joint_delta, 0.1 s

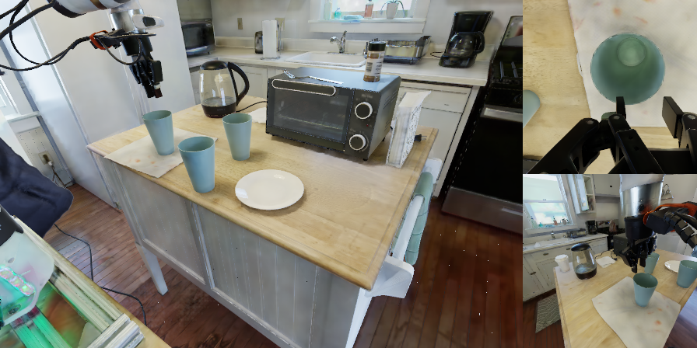R joints 7 9 16 -121 -13 125 36, 518 186 189, 1 -14 -99, 8 99 -14, 41. Camera 7 -549 404, 70 48 -53, 54 -84 -4

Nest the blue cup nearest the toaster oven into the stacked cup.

R468505483517515489449499
